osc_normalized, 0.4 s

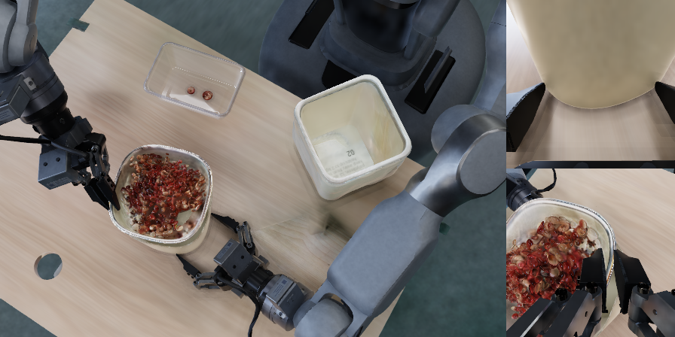R 632 -140 192, 27 64 -71, 65 -67 -36, 10. L 580 -46 10, -11 -94 -31, -99 12 0, 94. Camera 723 165 1103, -26 -17 -95, -53 85 0

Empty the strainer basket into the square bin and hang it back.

[-0.004, 0.001, -0.002, 0.000, 0.000, 0.000, 1.00, 0.000, 0.000, 0.000, 0.000, 0.000, 0.000, -0.87]
